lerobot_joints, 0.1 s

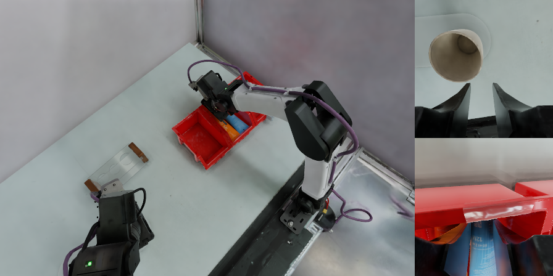R joints -2 113 75 -27 16 -6, 420 -365 27, 40 -28 -87, -4 -95 29, 27. L joints -39 98 85 -58 -13 -21, 295 105 149, 41 -3 -91, -25 -97 -8, 29. Camera 153 -18 764, 29 -28 -91, -72 -70 -1
{"right_j1.pos": -1.6, "right_j2.pos": 113.2, "right_j3.pos": 75.0, "right_j4.pos": -27.0, "right_j5.pos": 16.0, "right_j6.pos": -6.0, "right_grip.pos": 31, "left_j1.pos": -38.9, "left_j2.pos": 97.6, "left_j3.pos": 85.1, "left_j4.pos": -57.8, "left_j5.pos": -13.0, "left_j6.pos": -20.7, "left_grip.pos": 34}

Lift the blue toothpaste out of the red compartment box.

{"right_j1.pos": -1.1, "right_j2.pos": 112.7, "right_j3.pos": 76.6, "right_j4.pos": -29.3, "right_j5.pos": 16.8, "right_j6.pos": -5.3, "right_grip.pos": 0, "left_j1.pos": -38.9, "left_j2.pos": 97.6, "left_j3.pos": 85.1, "left_j4.pos": -57.8, "left_j5.pos": -13.0, "left_j6.pos": -20.7, "left_grip.pos": 35}
